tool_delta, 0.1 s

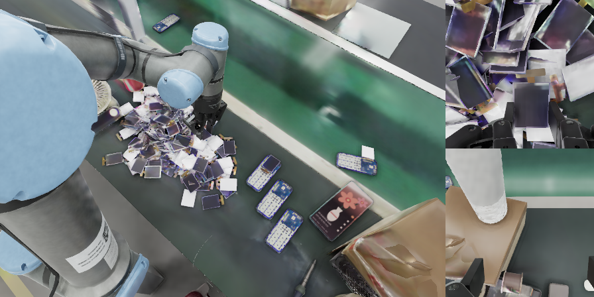R 442 317 -87, 32 88 36, 77 -2 -64, 88. L -53 708 439, -10 98 -14, 74 17 65, 33. Camera 749, 0 88 48, 100 0 0

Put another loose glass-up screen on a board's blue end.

L487503476500501503467
